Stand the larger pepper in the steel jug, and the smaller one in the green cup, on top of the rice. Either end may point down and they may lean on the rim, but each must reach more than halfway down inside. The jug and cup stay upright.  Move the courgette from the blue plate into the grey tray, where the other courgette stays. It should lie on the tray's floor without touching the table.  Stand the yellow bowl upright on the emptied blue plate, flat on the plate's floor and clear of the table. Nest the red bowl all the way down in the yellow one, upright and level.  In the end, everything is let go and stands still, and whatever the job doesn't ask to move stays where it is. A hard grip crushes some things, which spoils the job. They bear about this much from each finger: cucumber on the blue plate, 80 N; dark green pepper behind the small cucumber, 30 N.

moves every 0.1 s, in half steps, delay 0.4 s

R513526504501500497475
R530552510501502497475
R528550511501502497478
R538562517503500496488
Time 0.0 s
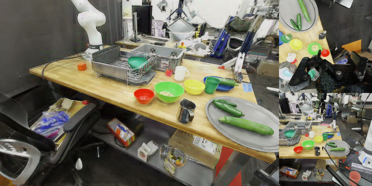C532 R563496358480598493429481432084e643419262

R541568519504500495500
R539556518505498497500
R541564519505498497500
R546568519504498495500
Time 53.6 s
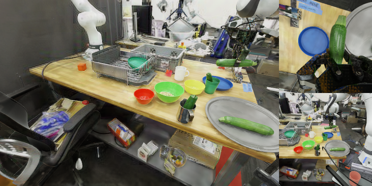C532 R630567422502600498477499403042e628439321

R479494401505480504490
R478504399505478504490
R479514392505476504490
R480510409505480504490
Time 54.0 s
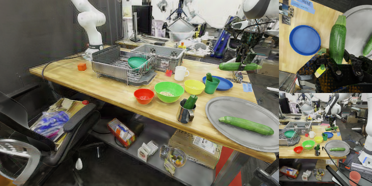C532 R627568410502600498483499401042e629433314

R483524419505478504490
R483538428506478504490
R483554428505476502490
R485546440504480503490
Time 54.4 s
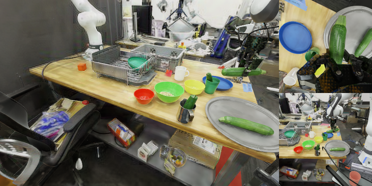C532 R625571398501600498490498401042e629430308

R488558454504480503490
R492570471505482504490
R493586477505482504490
R495574482502486504490
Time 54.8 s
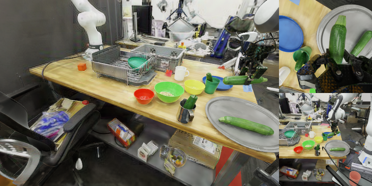C532 R624576390501600499497499400042e629429307

R498578487502486504490
R497574495502488504490
R496570500505490504490
R496558505505492504490
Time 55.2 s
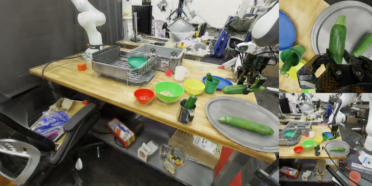C532 R623586386501600499505499400042e628432311

R494550505505494504490
R495540507503494505490
R495532507503496505490
R496526506502496504490
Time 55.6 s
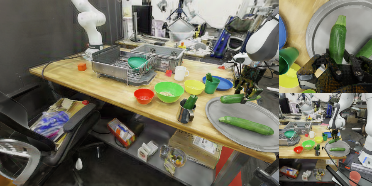C532 R623597384502600499509499400042e626437319

R496520505504496503490
R495518503504496503490
R494518501505496504490
R494518501505496504490
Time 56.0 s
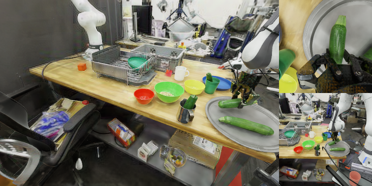C532 R623604384501600499510498400042e626442324

R496518500505496504490
R496512502502496504490
R496508502
R496508502
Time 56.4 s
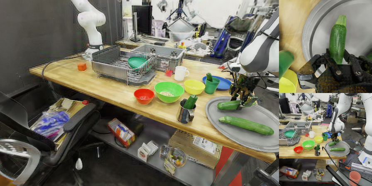C532 R623607385502600499510499400042e626444326

R496508500
R496508500
R496506500
R496506500504498503516
R496506500503498501516
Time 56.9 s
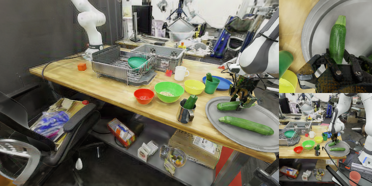C532 R623608385501600499510499401042e626445327

R496504497503500501516
R498502496500500500509
R503496496
R504492500
